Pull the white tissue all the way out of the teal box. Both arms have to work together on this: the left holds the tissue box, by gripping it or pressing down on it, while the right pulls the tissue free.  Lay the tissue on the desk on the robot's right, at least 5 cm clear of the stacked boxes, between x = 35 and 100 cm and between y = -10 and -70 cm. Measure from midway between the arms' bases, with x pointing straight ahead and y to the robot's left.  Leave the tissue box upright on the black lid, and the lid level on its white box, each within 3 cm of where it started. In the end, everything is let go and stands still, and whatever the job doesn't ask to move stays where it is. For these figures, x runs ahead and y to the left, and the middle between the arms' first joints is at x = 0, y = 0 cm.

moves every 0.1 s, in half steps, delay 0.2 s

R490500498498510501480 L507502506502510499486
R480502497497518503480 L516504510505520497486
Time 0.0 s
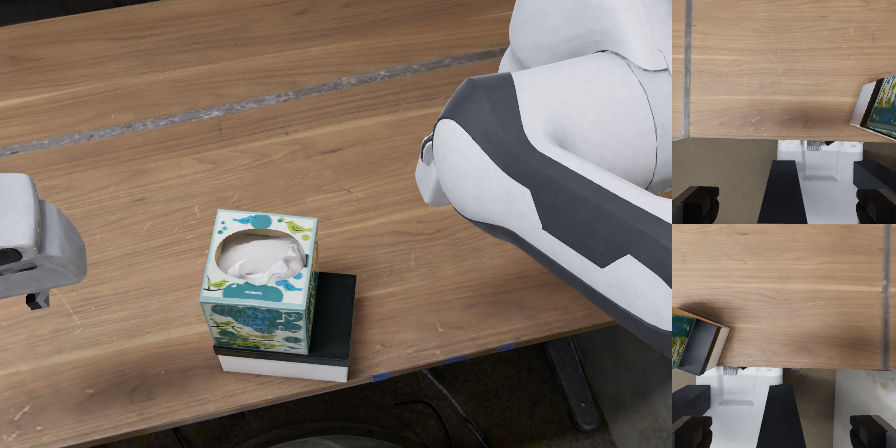C560 R544649344502600499596499526078e573563233 L425648314499600500597501524078e452564201

R466504494493532504494 L527506517508534494500
R454504493490540506507 L536510523510544492506
R442506492488546505500 L545516527513548489500
R436508491486548505500 L550520531513550487500
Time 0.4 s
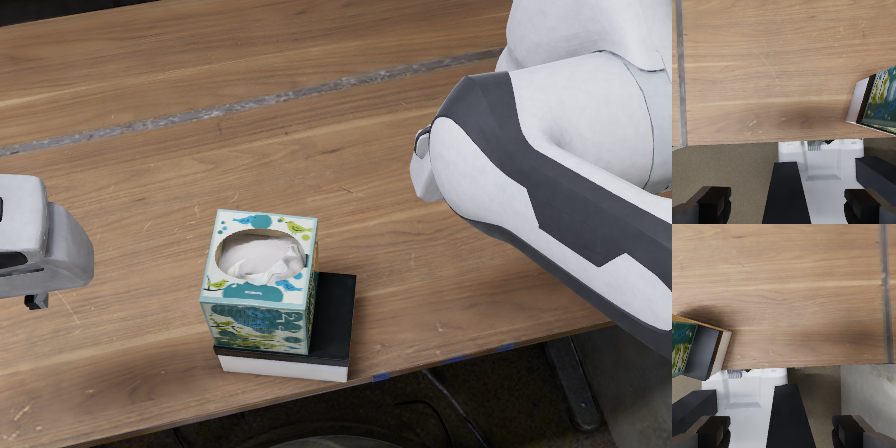C560 R541649343500600499599501515058e573563234 L428648315500600503599500512064e451563201

R430510491484550506500 L556526534512552486500
R428512491484550506500 L559528537512552486500
R426512490484550506500 L560530539511552488500
R424514490484550506500 L560530539511552488500
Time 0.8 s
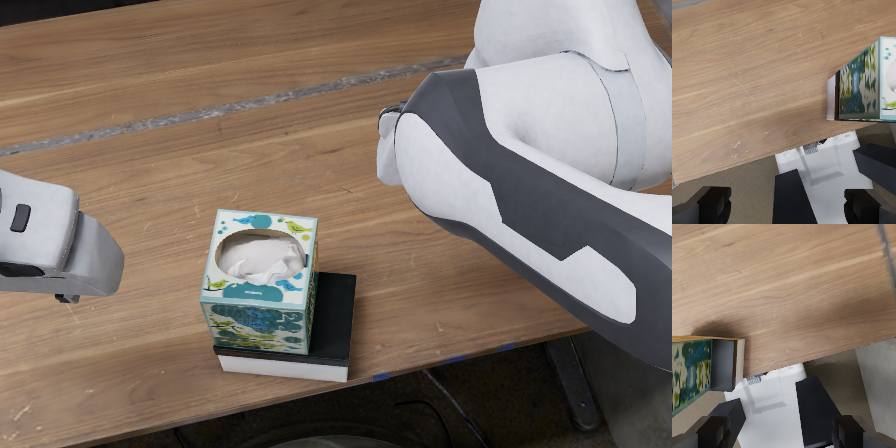C560 R532649342495600496599505491058e571562235 L436649320506599508599496486064e446563202

R422514489484550506500 L559532539511552488500
R420514491484550506500 L559532539511552488500
R420516491484550506500 L558530541511552488500
R419516493486550507500 L558530543511554488500
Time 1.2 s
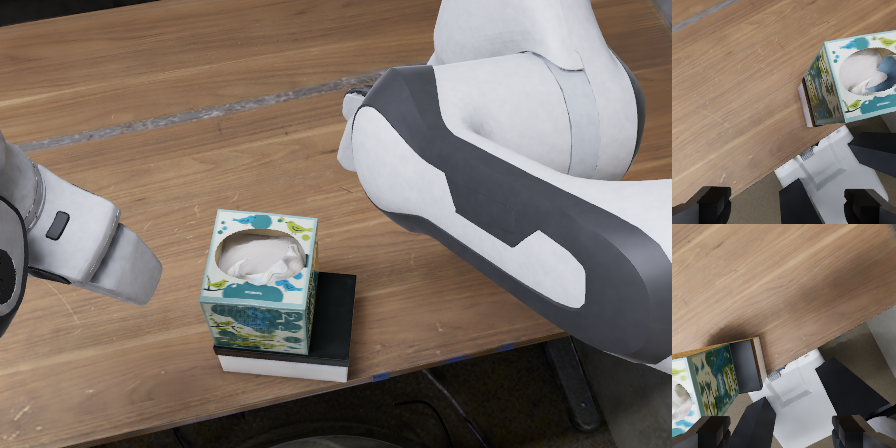C560 R522650340490599492594506466058e568561238 L445651325512599512592493461064e441561206

R419518495486550509500 L557530545511554488500
R417520494487550509500 L557528547511552488500
R419522495488550507500 L555530546511552488500
R419522495488550507500 L555530546511552490500
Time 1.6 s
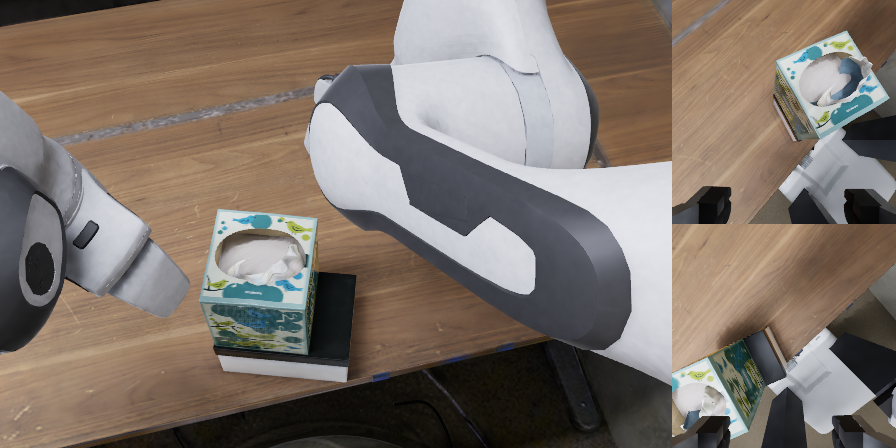C560 R512652338484598489582507444058e566560241 L454654329521597513578492438064e437559213

R423522496488550507500 L551530545511552490500
R425522496488550507500 L549530545511552490500
R431522496488550507500 L544530541511552490500
R437522497490550508500 L538528540513550491500
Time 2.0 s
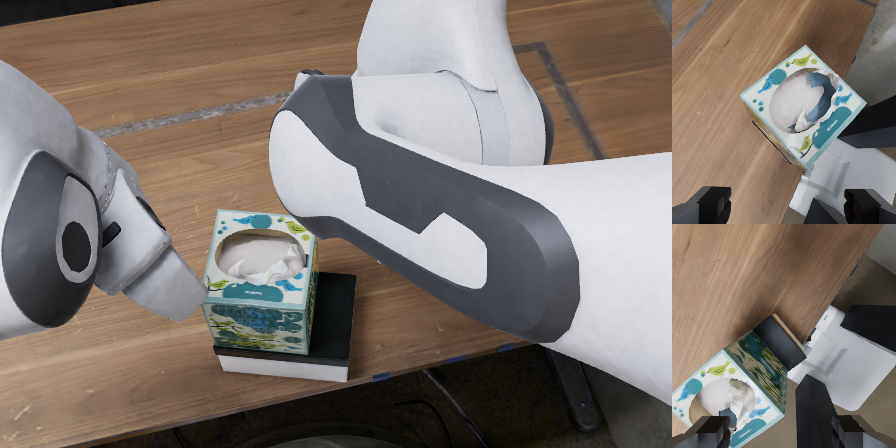C560 R503654337479597489566506425058e564559243 L462657334529595512559492420064e435558221

R451518498492536506500 L525524531510536494500
R457518498492536506500 L522522528510536494500
R462516497492536506500 L521520526510536494500
R464516497492532506500 L519518523508532494500
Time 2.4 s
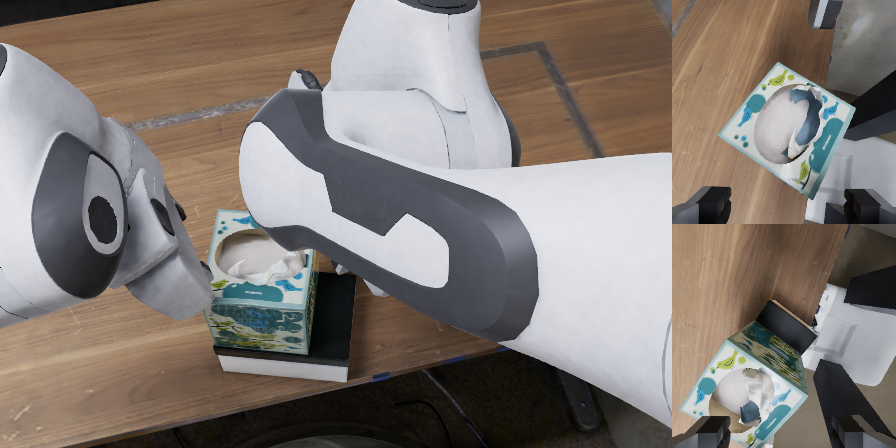C560 R497655337474596490549504413058e563559245 L466660337535593509540494409064e435557228

R466518496492530506500 L517518523508530494500
R468518496492530506500 L518518521505530495500
R470520495493530504500 L518518519505530495500
R472520495495528505500 L518518519505528495500
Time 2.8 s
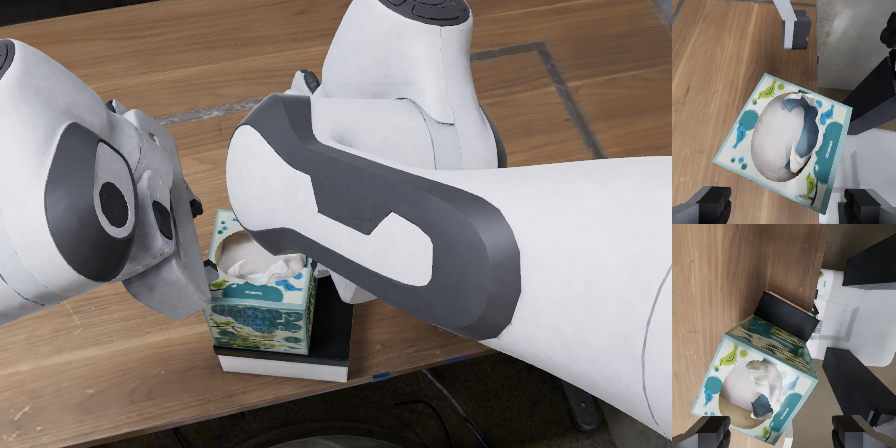C560 R493656337470595491535503406058e562559246 L469661339538592508525498403064e436557232

R473520493495526505500 L519518517504528493500
R479520495495518503500 L513516513501520494500
R485518494498512501500 L508512510499514496500
R489516495498508501500 L504510507497508497500
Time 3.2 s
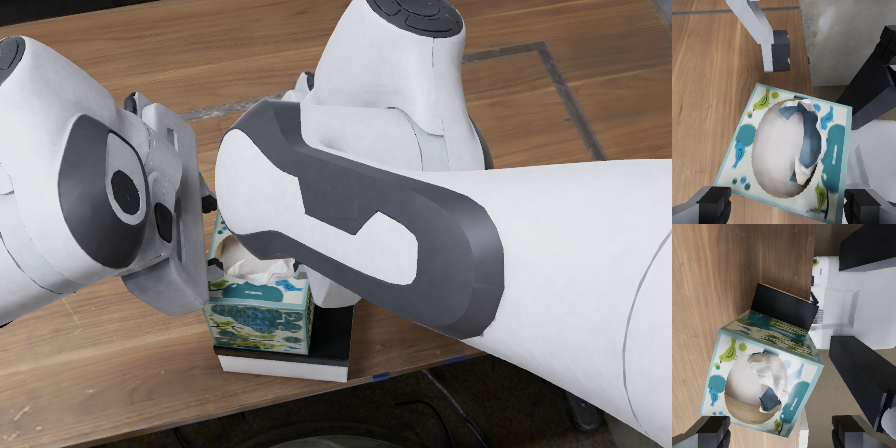C560 R490656337467594493524501403058e561558247 L471662341540591507514501401064e437557235

R491514496500506502500 L505506505497506497500
R491514494 L505506503497504497500
R491514494 L503506503497504497500
R493514494 L503506503
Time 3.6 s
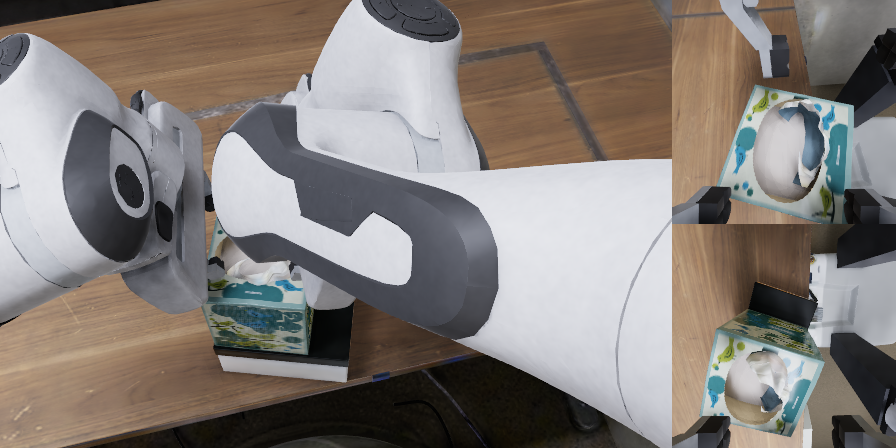C560 R490657337467594493522501402058e561558248 L471663341541591506512501401064e438557237

R495510495 L501506502
R499506498 L501504502
hold
hold
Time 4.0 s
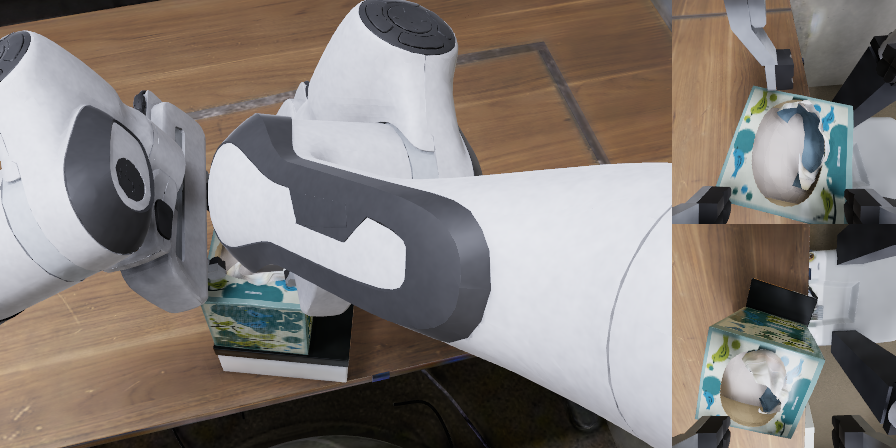C560 R489659336467594493521500402058e561558248 L472664341542591504510500401064e438557238

hold
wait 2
R491510504 L502510499
R482522508 L506524501500502498500
R477538509 L506536501
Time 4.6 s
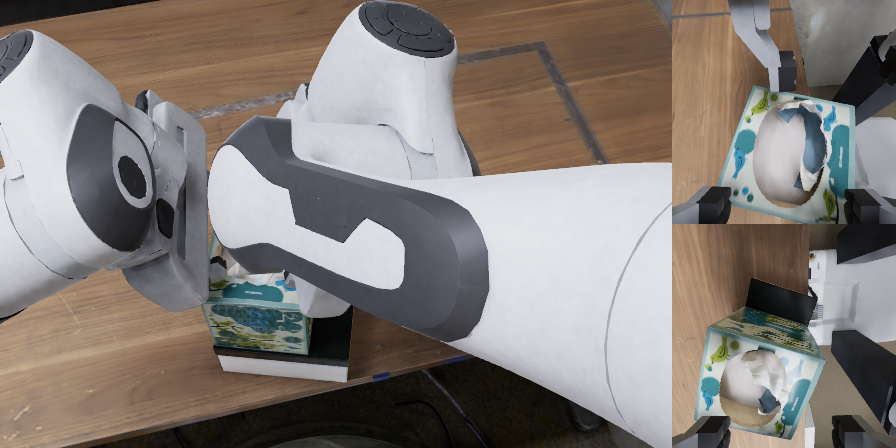C560 R489659336467594494520501402058e560558249 L472664342542591504510499401064e439557239

R477548509 L503544503
R482550508496500501500 L501544504503502503500
R486546507 L499542506505502503500
R490540506 L498536508505500503500
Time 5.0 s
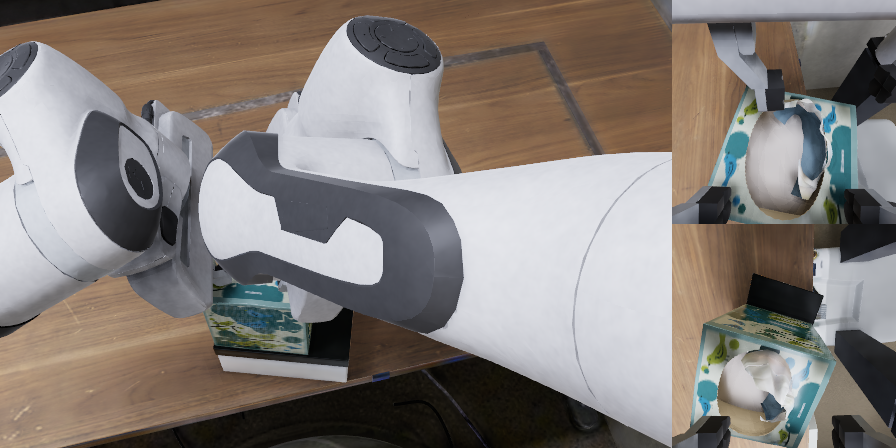C560 R486664337467594494519501402058e559558254 L473668341544590502508498400064e440557242

R492534506 L497532505505500503500
R495526505 L497528505505498505500
R495522503 L497524505505498505500
R497514503502496500460 L497516505505498505500
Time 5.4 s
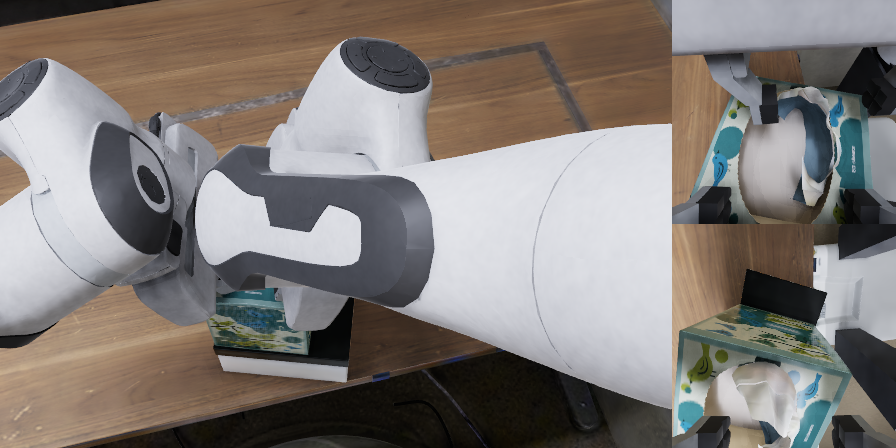C560 R486670337467594493518499402058e557557259 L473672341544590501507498400064e442557245

R497508503502496500460 L497512505505498503500
R498504501502496500460 L495510505505498503500
R498502501500496500480 L495510505505498503500
R500502502500496500495 L495510505505498505500
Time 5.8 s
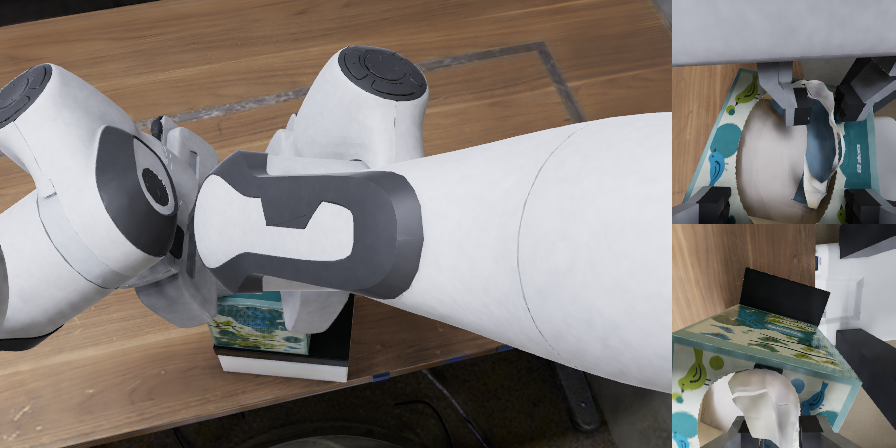C560 R485671337467594493518499402005e556557261 L473673341544590502507498400064e443558246

L495510503
L496508499
R500490502 L497508497
R500478502 L497508495
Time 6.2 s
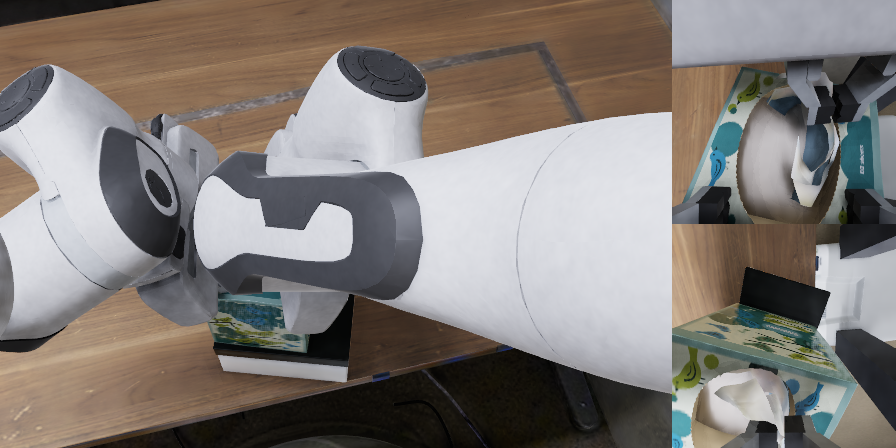C560 R485671337467594493519500402004e556557261 L473674342543590504508500400064e443558246

R500456502 L497508495
R500434502 L497508495
R502408500 L497508495
R508390500 L497508495
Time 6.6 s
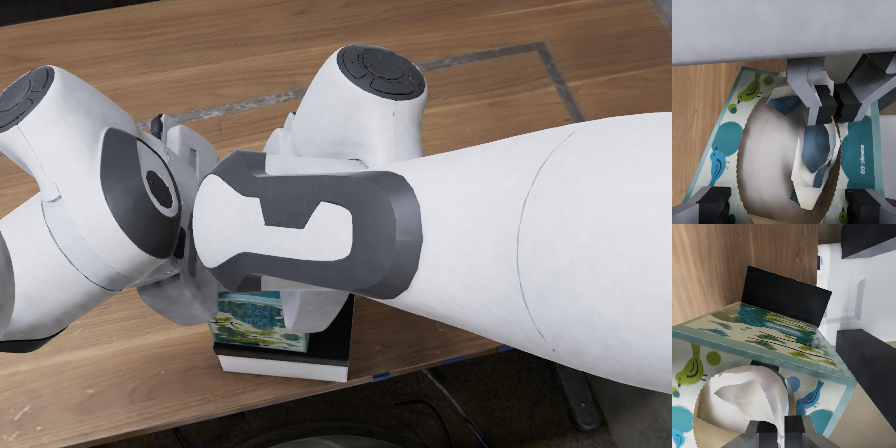C560 R484669337466594494520500402003e557557259 L473674342543590504508501400064e443558246

R514406501 L497508495
R518402500 L497508495
R520400501 L497508495
R520408501 L497508495
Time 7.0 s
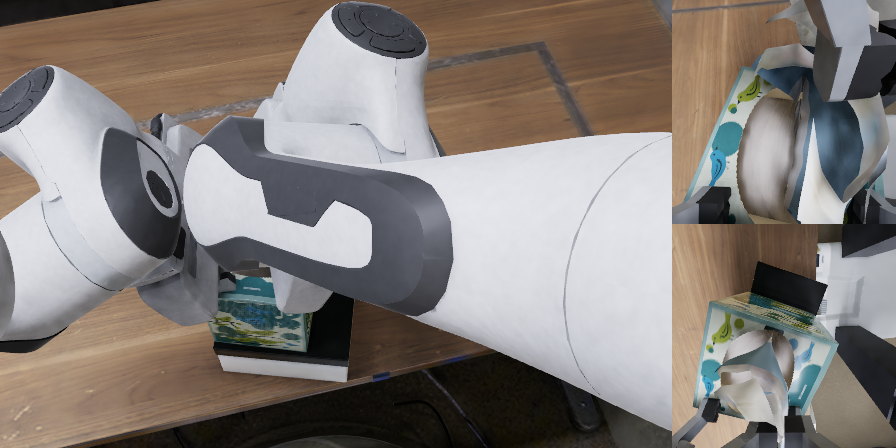C560 R483658338465594494521501402003e559558252 L473674343543590504508501400064e443558246

R522410501 L497508495
R525420500497504495497 L497508495
R525428498497504495497 L497508495
R525438498497504495497 L497508495
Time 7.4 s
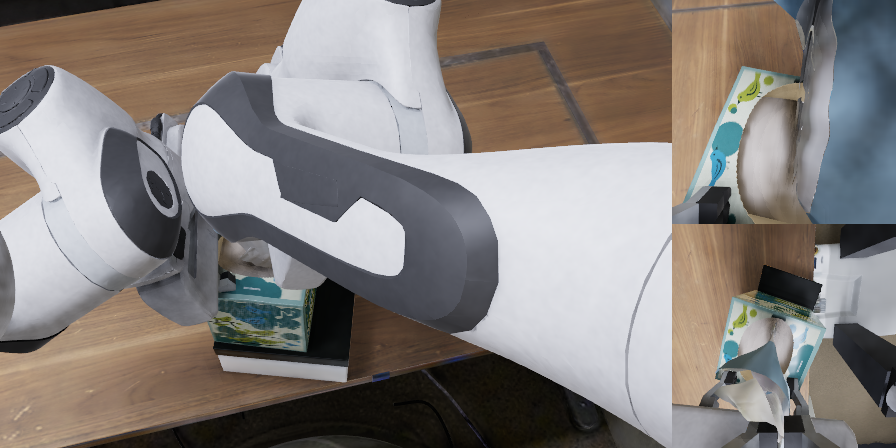C560 R484646338465593494521502402003e561559246 L473674343543590504508501400064e443558246

R525448498495502495497 L497508495
R525456498495502495497 L497508495
R525462498495504495497 L497508495
R525464500496504493497 L497508495
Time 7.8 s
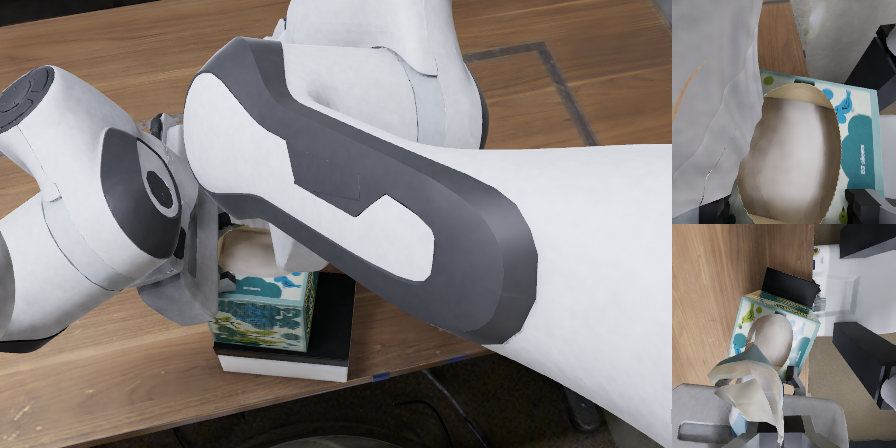C560 R484640338464593494521502402003e563559243 L473674343543590504508501400064e443558246

R525464498496504493497 L497508495
R525464498496504493497 L497508495
R525464498495504495497 L497508495
R523470497495504495497 L497508495
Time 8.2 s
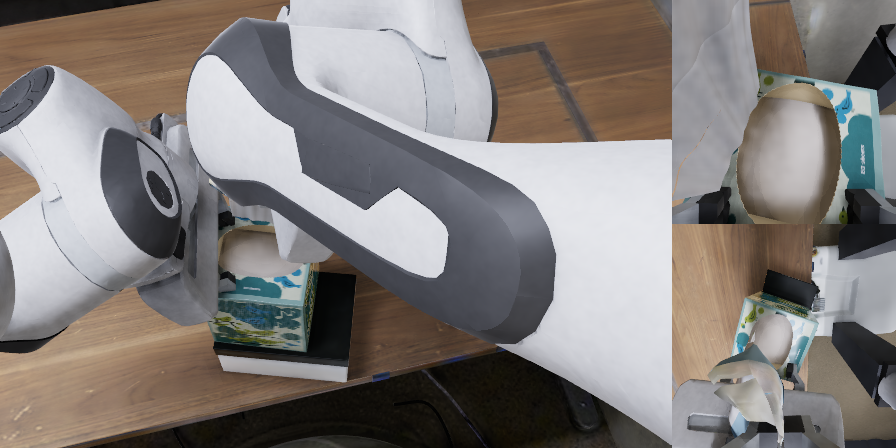C560 R485637338464593494521502402003e563560242 L473674343543590504508501400064e443558246

R523476497496504493497 L497508495
R521480497496502493497 L497508495
R520482495496502493497 L497508495
R519484496496504493497 L497508495
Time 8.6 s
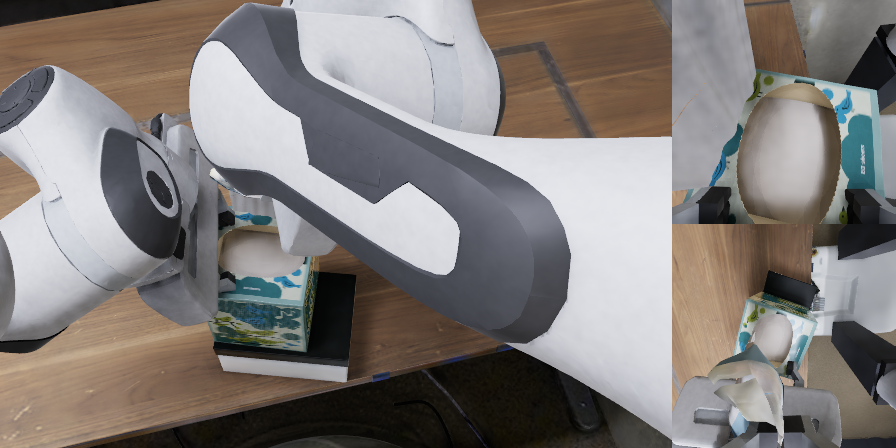C560 R486636339464593494521502402003e563560241 L473674343543590504508501400064e443558246

R519484496495504495497 L497508495
R517484496497504495497 L497508495
R513488497 L497508495
R507494498 L497508495
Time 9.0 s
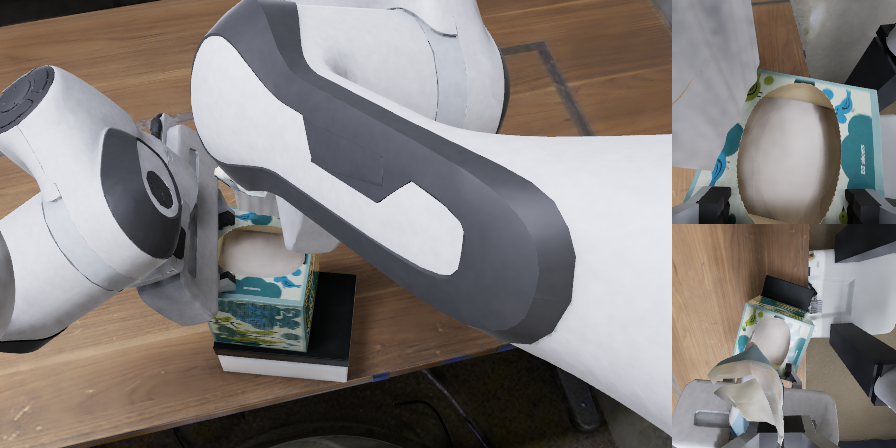C560 R487634339466594493520500402003e564560240 L473674343543590504508501400064e443558246

L497508495
L497508495
R498504500 L497508495
R498504500 L497508495
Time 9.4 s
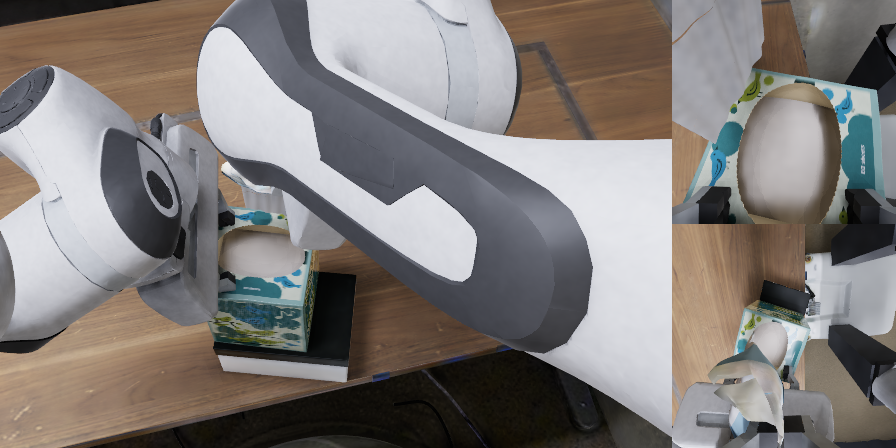C560 R488633338467594493519500402003e564560239 L473674343543590504508501400064e443558246

R498504500 L497508495
R498504500 L497508495
R498504500 L497508495
R498504500 L497508495
R498504500 L497508495
R498504500 L497508495
R518506511502488499497 L497502495
R536506523503478497497 L498498493
R559512539505470497497 L498492493
R574514551505464497497 L498488493
R575514555505464497497 L498486493
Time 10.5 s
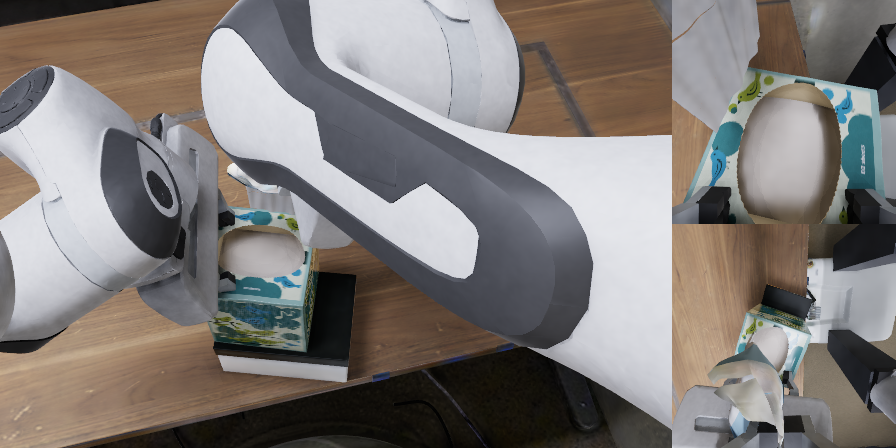C560 R492634340469595493526501403003e564560241 L473674343543590504508501400064e443558246

R573522557505464497497 L498478493
R568528558507462498497 L498472493
R565532561507462498497 L498464493
R544522548504472499497 L498466493
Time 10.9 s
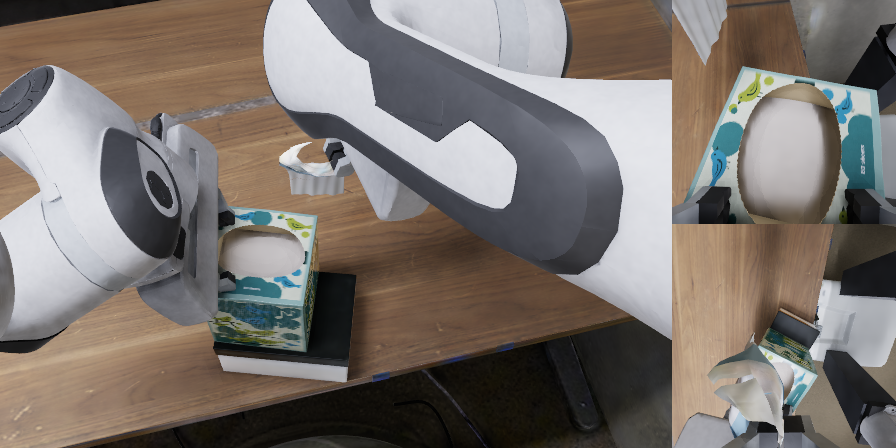C560 R504638347473596491541503409003e564559245 L473673343543590504507501400064e443558246

R539530551504472499497 L494454492
R538538555506468499497 L488442491
R545550562509464498497 L482432489
R534540554508474500497 L484438488
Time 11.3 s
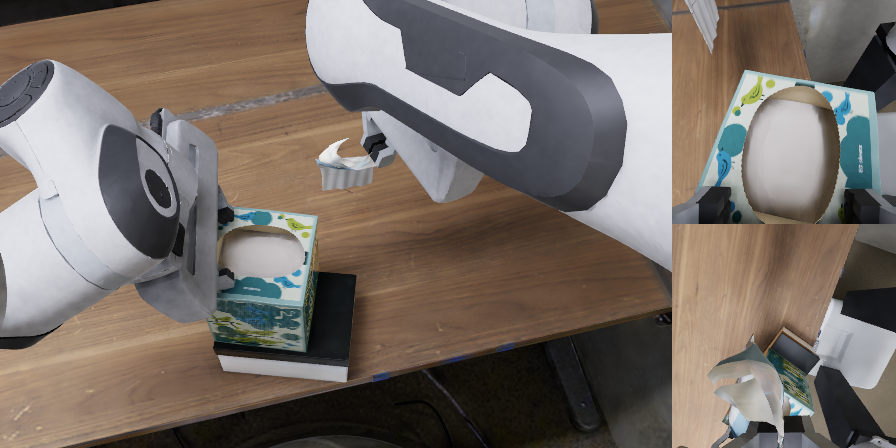C560 R512643352477597488554503416003e563558251 L473671343541591505507502400064e442557244

R532548557508474500497 L475440486495498497500
R531554559511470498497 L465442483493498496500
R534564564511466498497 L455442483492498498500
R527548552508474500497 L463450483492498498500
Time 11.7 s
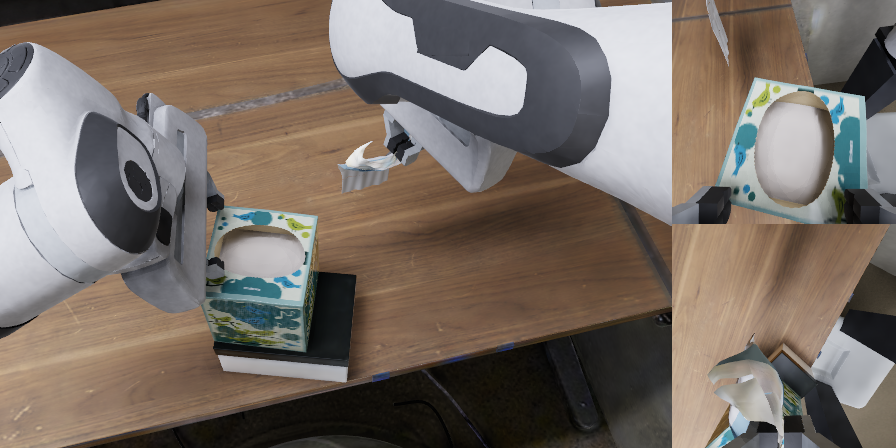C560 R518650358480597488565504424003e563557258 L470666343542591506507503400064e439557240

R527556552508474500497 L459450484494498499500
R528560554511470498497 L455452483494498501500
R531572559511466498497 L447452483494500501500
R523556549508474500497 L459456484492500500500e468502461
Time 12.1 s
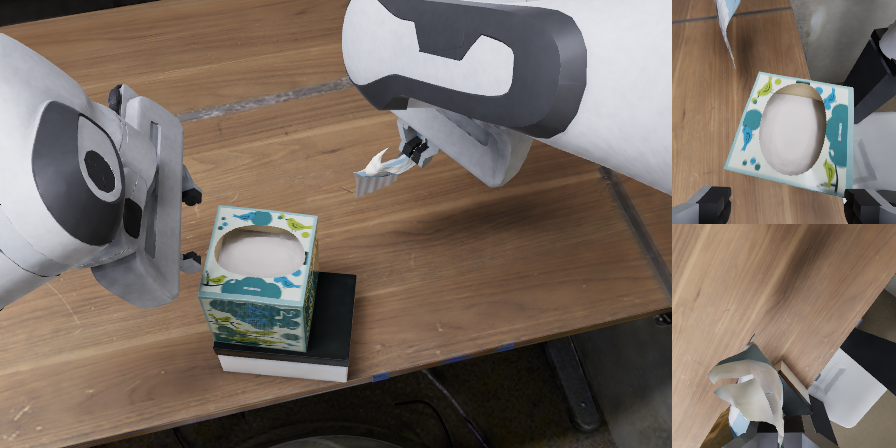C560 R522659363483598488574504433003e562557266 L464662343542590506508503400064e436557237

R526562547508474500497 L457458483492500498500e470504464
R529566550511470498497 L457460483494498499500
R534574554513466497497 L455460483494498499500
R527558543511474498497 L467464484494500499500
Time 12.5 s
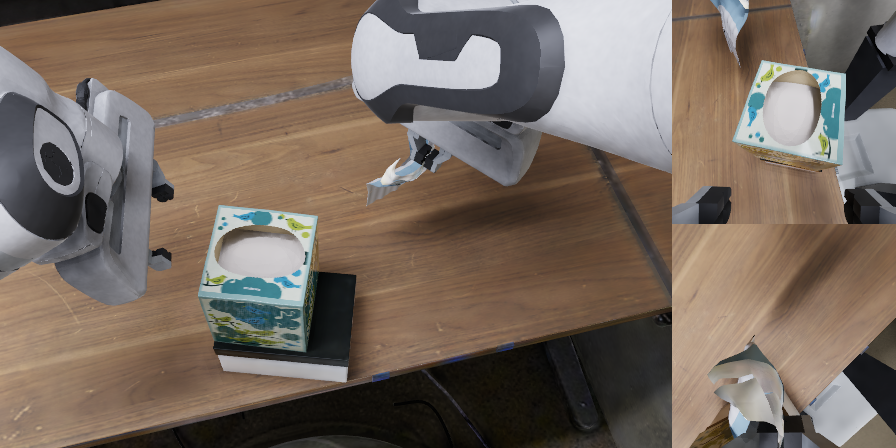C560 R526668368487598488583505444003e561557274 L457660342542590506508503400064e434557234

R531562542509474498497 L471466485494500501500
R535564541511472498497 L471468485494502501500
R545572546511466498497 L469468484494502501500
R534556539508474500497 L473470485494502501500
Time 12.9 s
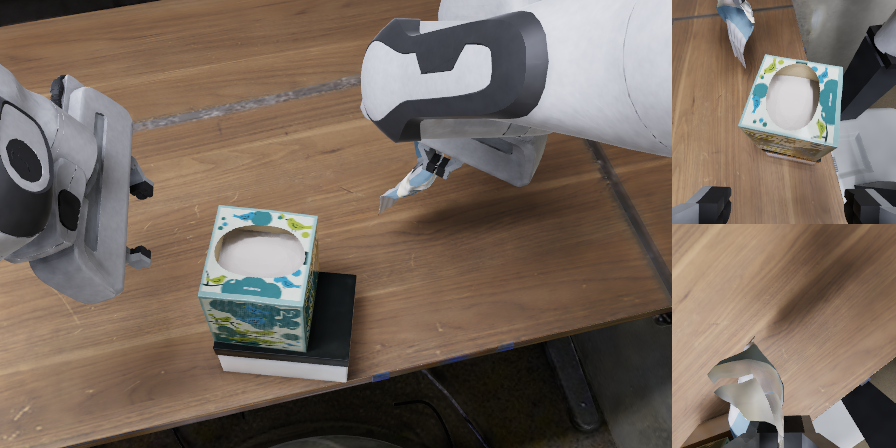C560 R531678371490599489590504456003e560559283 L454658342542590507509503400064e432557233

R541560537509474498497 L479472485494502501500
R546562540511472498497 L485474486494502501500
R556568542513466497497 L487474485494502501500
R545552536511474498497 L487476485e480504479
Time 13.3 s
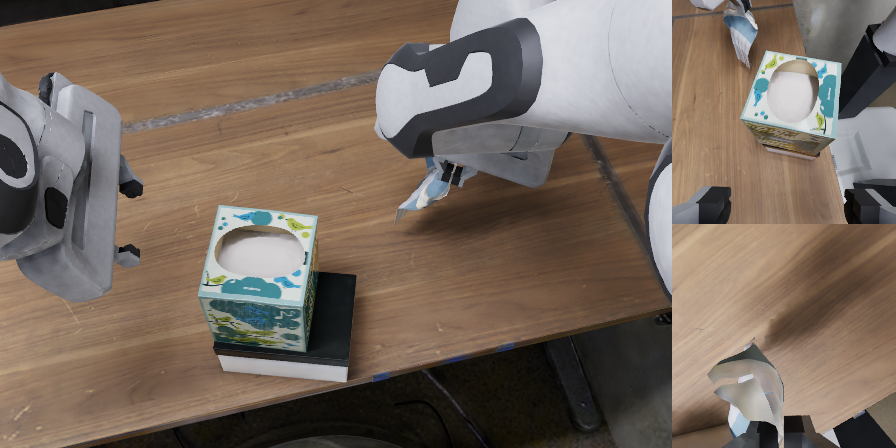C560 R537687374493599490595504468003e560561290 L452658342542590506509503400064e432557232

R549556535511474498497 L487476487e480504479
R555556536511470498497 L491476487
R563562538511466497497 L500482490
R550548533509474498497 L508492494
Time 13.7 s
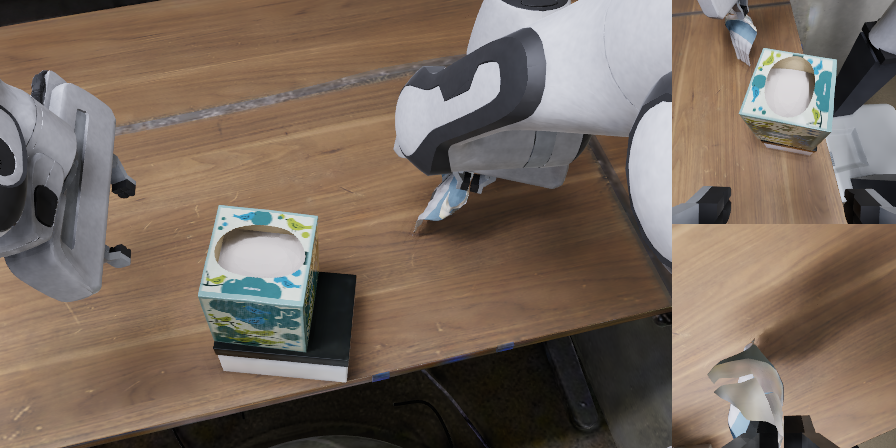C560 R544695377495600493598503481003e561564297 L449656341542591505508501400064e431558231

R556550534509474498497 L509500496
R559552539511472498497 L506506499
R566556541513470497497 L502508500
R575560541511472497497 L500506500
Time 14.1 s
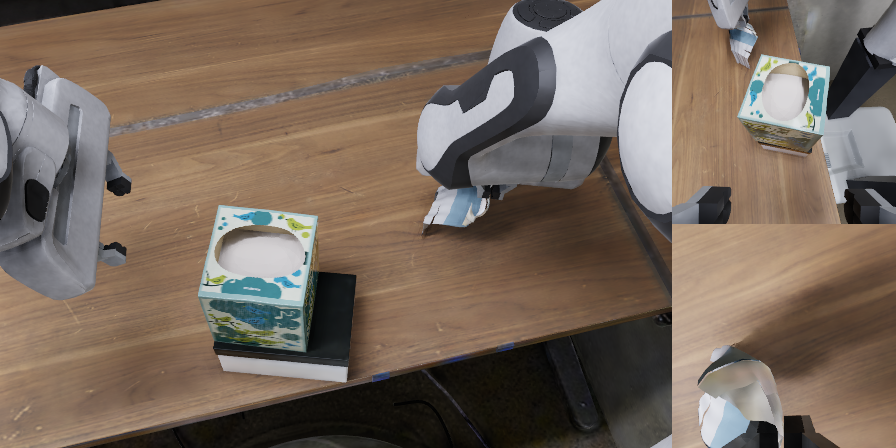C560 R552702379498600494600502494003e562567303 L450654340542590504508500400064e429558229

R579564540511474497497 L498506501
R565552536509480498497 L498506501
R563550538508486500497 L498506501
R563548538506492499497 L498506501
